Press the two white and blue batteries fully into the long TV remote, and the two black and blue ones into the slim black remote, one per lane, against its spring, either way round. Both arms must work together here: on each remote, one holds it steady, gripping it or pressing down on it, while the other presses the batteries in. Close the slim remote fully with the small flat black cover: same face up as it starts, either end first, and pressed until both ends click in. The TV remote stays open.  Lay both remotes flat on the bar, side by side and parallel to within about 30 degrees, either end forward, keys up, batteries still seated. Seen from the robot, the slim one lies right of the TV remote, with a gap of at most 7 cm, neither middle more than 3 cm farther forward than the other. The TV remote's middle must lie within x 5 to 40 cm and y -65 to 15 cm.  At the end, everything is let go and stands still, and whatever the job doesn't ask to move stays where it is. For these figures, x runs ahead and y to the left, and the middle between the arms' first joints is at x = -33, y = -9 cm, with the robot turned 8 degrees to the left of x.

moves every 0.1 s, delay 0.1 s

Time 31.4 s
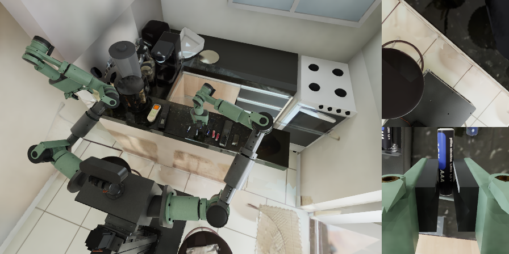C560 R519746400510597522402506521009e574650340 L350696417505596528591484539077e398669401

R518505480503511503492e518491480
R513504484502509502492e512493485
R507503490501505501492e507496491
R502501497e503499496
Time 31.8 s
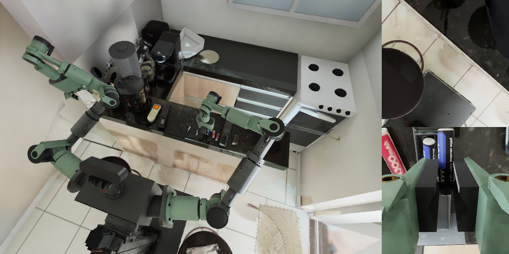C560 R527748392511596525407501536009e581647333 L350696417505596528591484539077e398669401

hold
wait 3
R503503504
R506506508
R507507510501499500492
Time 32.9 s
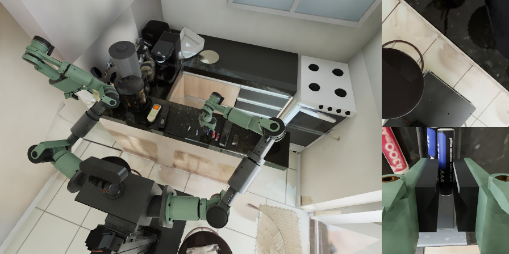C560 R529752396510596526407500536009e582649333 L350696417505596528591484539077e398669401

R499506500
R499504499
R500503498
R499501498
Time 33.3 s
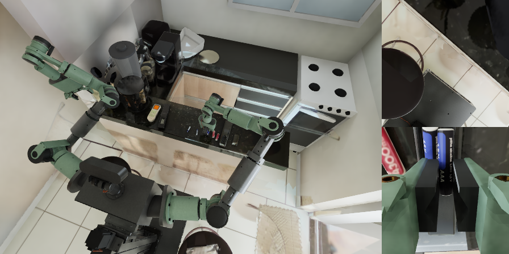C560 R529754396510596526407500536009e582650334 L350696417505596528591484539077e398669401

R499500498
hold
hold
R500500500500500500514
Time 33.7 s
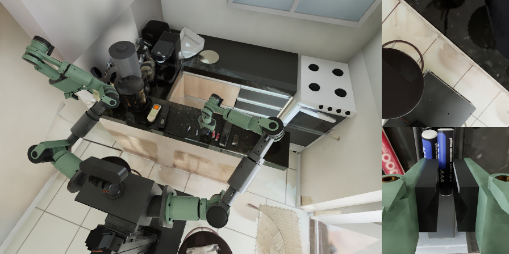C560 R529754395510596526407500536009e582650334 L350696417505596528591484539077e398669401

R500500500500500500506
R500500500500500500505
hold
hold
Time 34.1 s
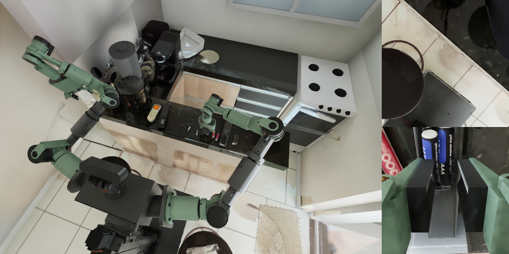C560 R529754395510596526407500536016e582650334 L350696417505596528591484539077e398669401

hold
R500494499
R500488499
R499484500
R499482500
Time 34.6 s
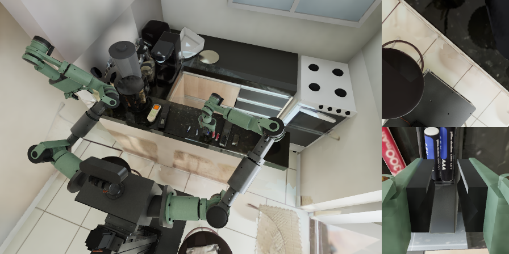C560 R529752395511596526407501536016e582648333 L350696417505596528591484539077e398669401

R500483500500500501510
R500485500500500501509
R500492500500500500507
R500498500
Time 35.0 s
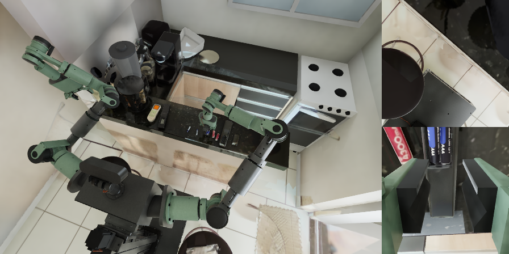C560 R529745395510596526407500536023e582646331 L350696417505596528591484539077e398669401

hold
hold
R494501502498500500500e494501506
R479504505494500501500e481504519
R459507507490500503500e467510532
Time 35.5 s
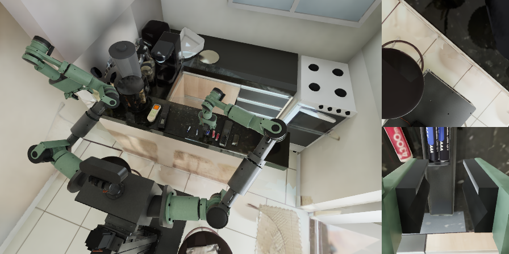C560 R527745396510597523407501537023e580647333 L350696417505596528591484539077e398669401

R443511506487499505500e456515539
R437513502486498506500e453519538
R443512497487498505500e458519531
R462508496491499504500e472513519
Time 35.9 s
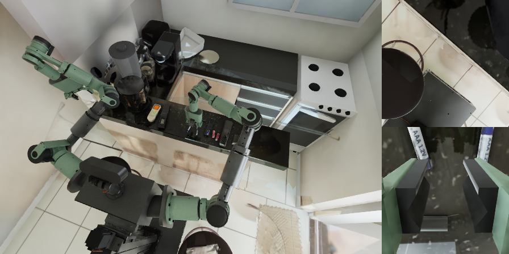C560 R504749398503600505406501535023e564652347 L350696417505596528591484539077e398669401

R485503498497500502500e490505507
R498501499
hold
hold
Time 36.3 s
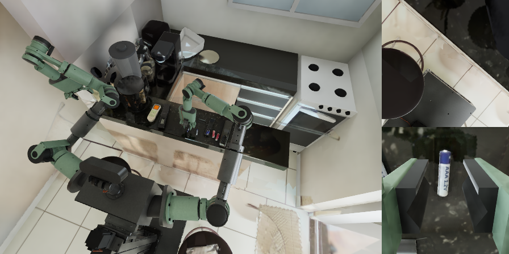C560 R496750397500600500406500534023e557655351 L350696417505596528591484539077e398669401

hold
R500506502500503499500
R501512503500507499500
R501511501500506500500
R500511500
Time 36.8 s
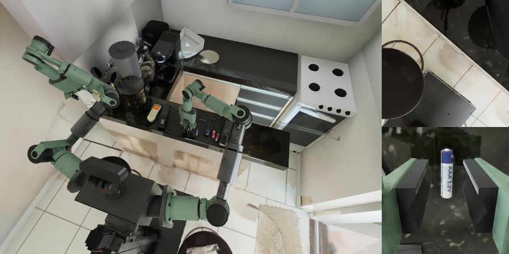C560 R497753397500600500408501540023e557656352 L350696417505596528591484539077e398669401

R500512500
R501511500
R501509500
R500506500
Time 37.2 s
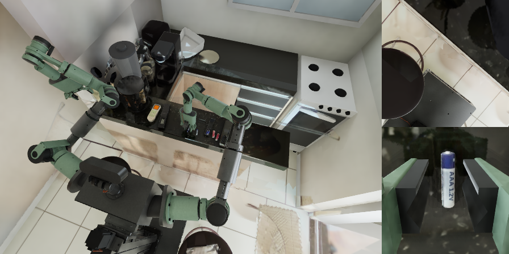C560 R497757397500600500409500541023e558658352 L350696417505596528591484539077e398669401

R499504500
R500503500
R500502500
R500501500500500500477
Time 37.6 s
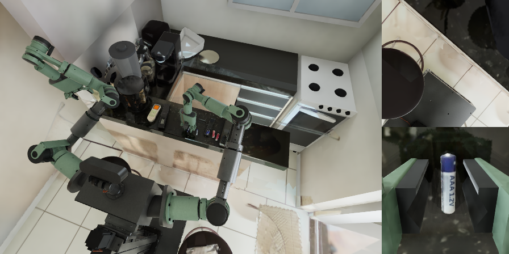C560 R497759397500600500409500541023e558659353 L350696417505596528591484539077e398669401

R500500500500500500477
R500500501500500500487
R500500500500500500491
R500500500500500500491
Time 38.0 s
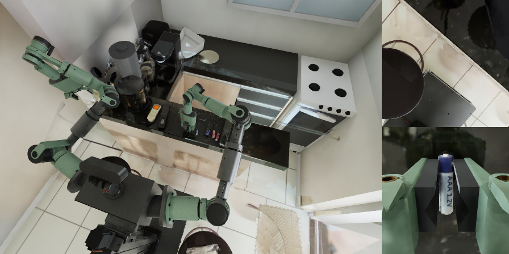C560 R497759397500600500409500541009e557659353 L350696417505596528591484539077e398669401

R500500500500500500491
R499491500
R499481500
R493477504
R486477509
R490482505
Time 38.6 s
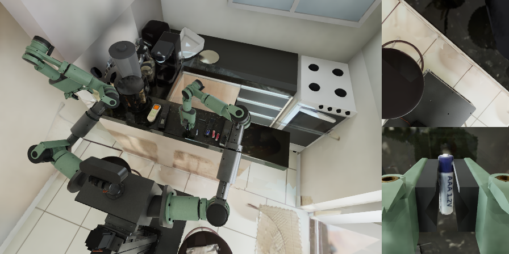C560 R496752399501600500409501542009e556657352 L350696417505596528591484539077e398669401

R497487501
R500493500
hold
hold
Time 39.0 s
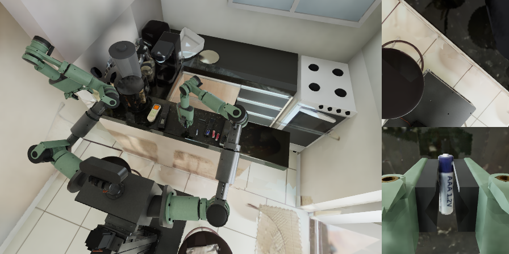C560 R493748400501600500409501541009e552655352 L350696417505596528591484539077e398669401

hold
R495500502499498501492e496503503
R482499509498496504492e488508507
R466498516497494508492e479515513
R453497518496492511492e471522516
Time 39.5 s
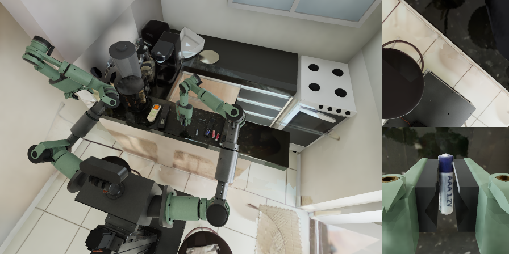C560 R488747403496600498407497537009e549657354 L350696417505596528591484539077e398669401

R446498518495491513492e465526517
R445500517495491515492e463529515
R447502513495492516492e465529512
R454503509496493514492e468526509
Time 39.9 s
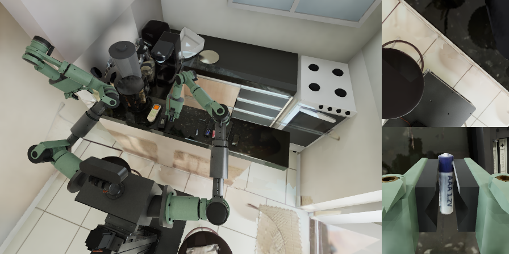C560 R466746410476597490405479524009e535668360 L350696417505596528591484539077e398669401

R466503505497494511492e474521506
R480502502498497507492e484513503
R492501500499499503492e494505501
hold
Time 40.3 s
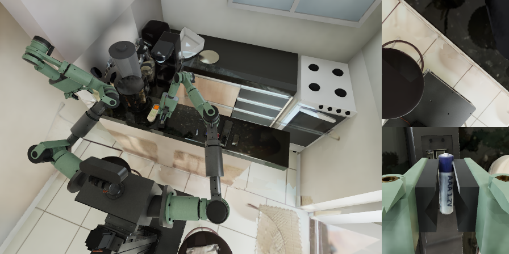C560 R453747412464592484407467519009e526676363 L350696417505596528591484539077e398669401

hold
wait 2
R501506497499501500492
R503511495
R503509495
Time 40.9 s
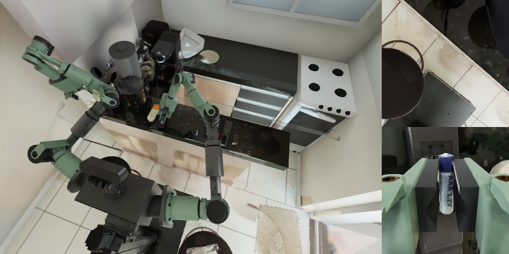C560 R453748411464591482408467519009e527676363 L350696417505596528591484539077e398669401

R502507498
R501507500
R500506501
R500504501
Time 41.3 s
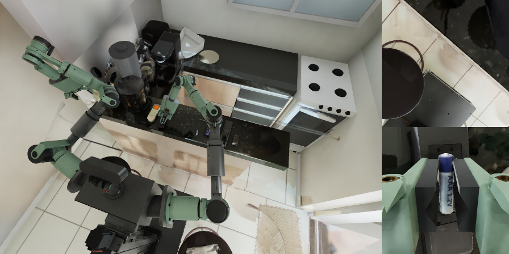C560 R454751410463591482408467519009e530678363 L350696417505596528591484539077e398669401

R500503501
R500503501500500499492
R500502502
R500501502
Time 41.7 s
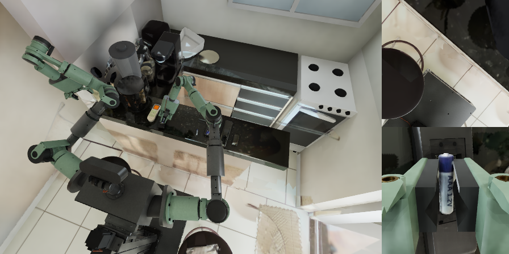C560 R454752411464591483408467520009e529678363 L350696417505596528591484539077e398669401

hold
hold
R500500500500500500514
R500500500500500500506
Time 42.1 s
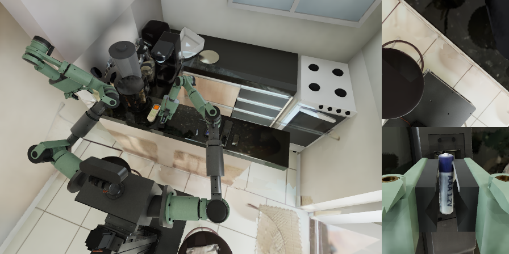C560 R454753411464592483408467520009e529679363 L350696417505596528591484539077e398669401

R500500500500500500505
hold
hold
hold
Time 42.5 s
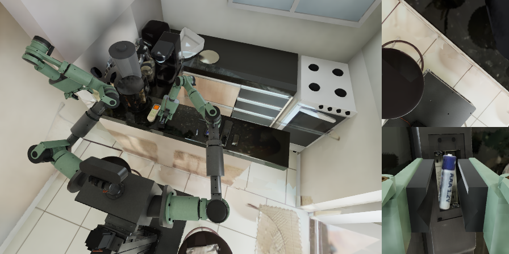C560 R454753411464592483408467520016e528678363 L350696417505596528591484539077e398669401

R499493500
R498486501
R498483500
R499482499500499501500
R499483500500499501509
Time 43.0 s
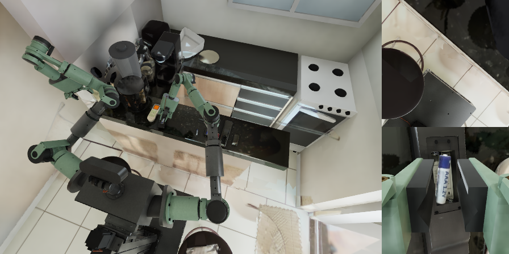C560 R454748412464592483407468520016e527676363 L350696417505596528591484539077e398669401

R499485500500500500509
R499492500500500500508
R500498500
hold
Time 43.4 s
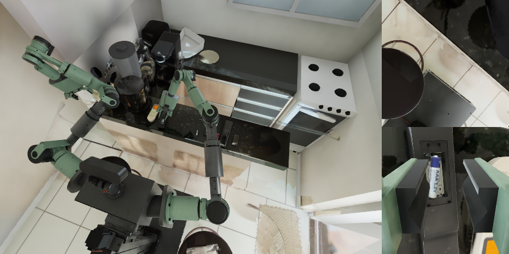C560 R454743412464592483407467519024e525674362 L350696417505596528591484539077e398669401

hold
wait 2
R495504500504501499476
R492508500507501499476
R491509499507500500487
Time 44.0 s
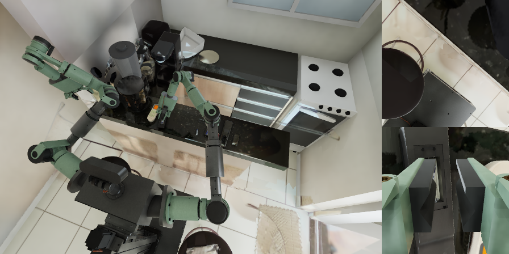C560 R451744411464592485407467518007e527673362 L350696417505596528591484539077e398669401

R494507500505500499500
R494506500505500499500
R491508500507500499500
R490510499507500499500
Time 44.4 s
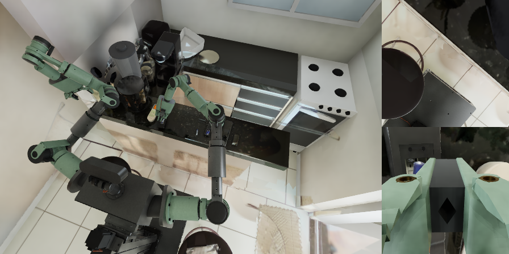C560 R448747410465593494407466515000e532672362 L350696417505596528591484539077e398669401

R494507499505500499500
R499508500
R501510500
R501508499
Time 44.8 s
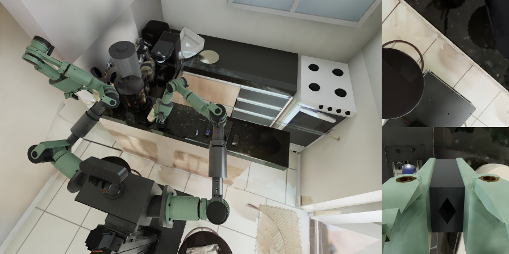C560 R446751410466594500407466513000e534671361 L350696417505596528591484539077e398669401

R501506500
R503503500
R505501499
R505500499
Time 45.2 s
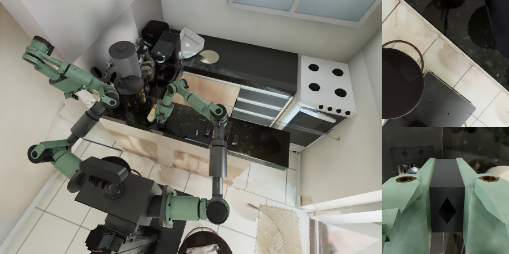C560 R447753410466594500407466513000e535672361 L350696417505596528591484539077e398669401

R504500499
R503500500
R503500500
R500492499
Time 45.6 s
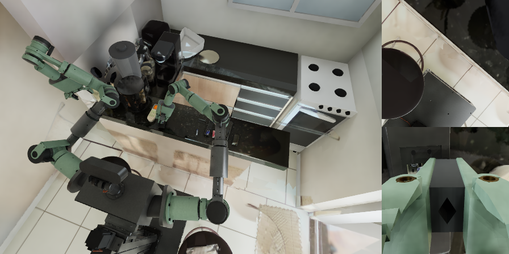C560 R449753410466594500407466513000e537671361 L350696417505596528591484539077e398669401

R498485499
R507476501499500501525
R517470503499500501525
R512481503500500500521
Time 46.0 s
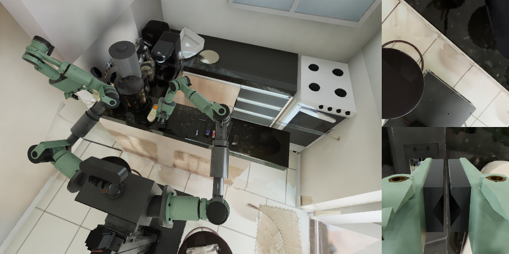C560 R451746410466594499407466513012e538669360 L350696417505596528591484539077e398669401

R503495501501500500505
hold
hold
hold
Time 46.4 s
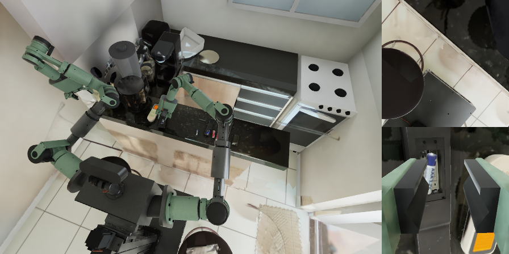C560 R453742410466594499407466513025e539666359 L350696417505596528591484539077e398669401

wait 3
L500499502500501501500e500500500
L500496509502503502500e502499498
L502492518504506503500e504498495
L505487526506509505500e506498493
L509483533508512507500e508498491
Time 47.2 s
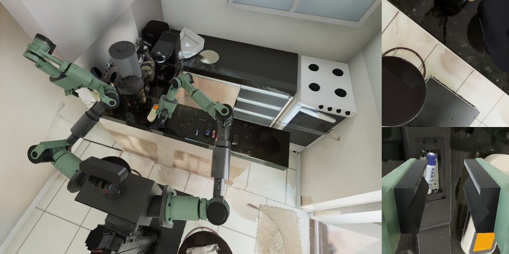C560 R453742410466594499407466513025e539666359 L351694423503595531593486533077e399669399

L516479540510514507500e509498490
L526476544511516506500e509497489
L536474545511518505500e510497488
L546472544511520504500e510496487
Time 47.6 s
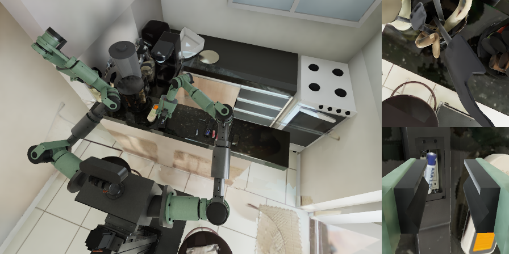C560 R453742410466594499407466513025e539666359 L359684441503589545599492510077e403668395

L556472540511521502500e510497486
L565473534511520501500e511498486
L570475527509520500500e510499486
L572478518507520499500e509498487
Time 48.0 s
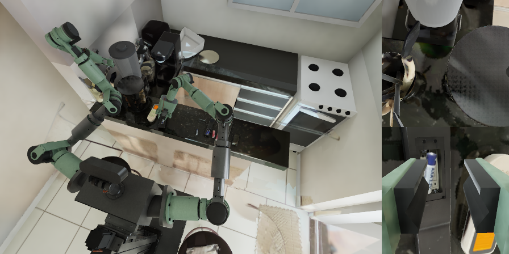C560 R453742410466594499407466513025e539666359 L385672457516581556598496479077e408667389

L569482510506518498500e508499488
L563486504505516497500e507500490
L553489499504513497500e506500492
L539492497502510498500e504499494
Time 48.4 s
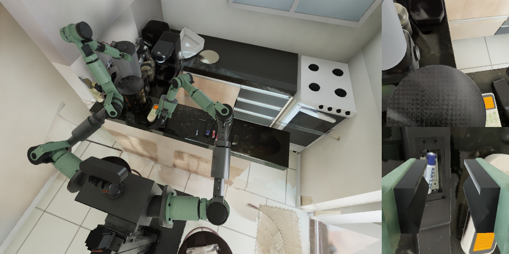C560 R453742410466594499407466513025e539666359 L413665462533575557589495455077e411667385

L522496498501506500500e502498496
L508498499e501500499
hold
hold
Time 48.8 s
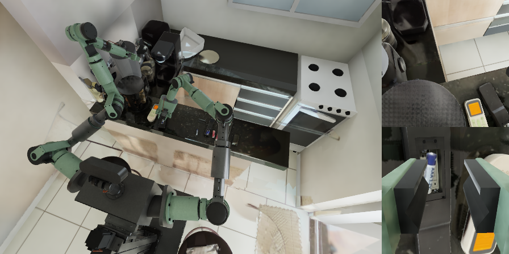C560 R453742410466594499407466513025e539666359 L421663461538574555585495448077e412667384

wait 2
L506509502498501500500e500504503
L522533506493503501500e501517508
L541564507485506503500e501531514
L553593502479509504500e500544518
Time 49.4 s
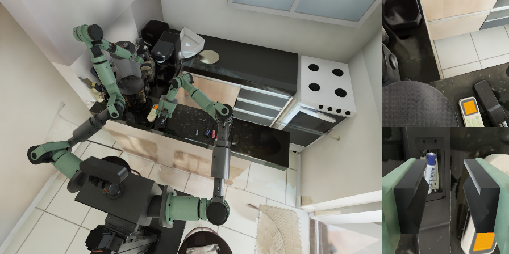C560 R453742410466594499407466513025e539666359 L428673463539579548584492446077e412672386

L556614490474510504500e499554518
L552625475469508504500e497557516
L543622461468507503500e495556513
L531606454470506503500e493551509
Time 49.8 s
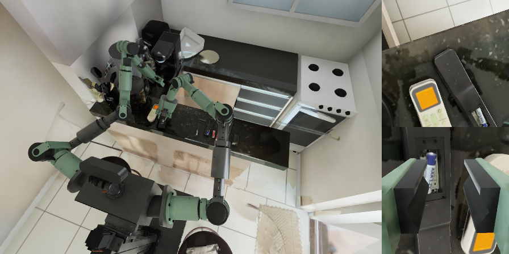C560 R453742410466594499407466513025e539666359 L452721456539592507577472443077e412693392

L519581457475503503500e493540506
L509548471485502502500e496525502
L503518489495501500500e499510500
L500503498
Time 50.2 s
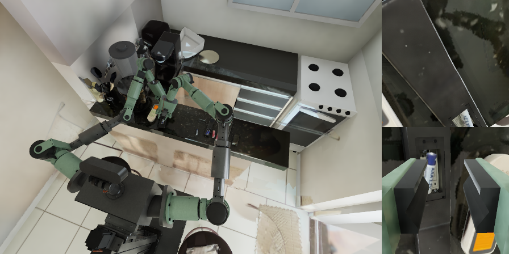C560 R453742410466594499407466513025e539666359 L459750441535591477576458450077e409708395

hold
hold
hold
L500501500500500501460
L499502501500500501460
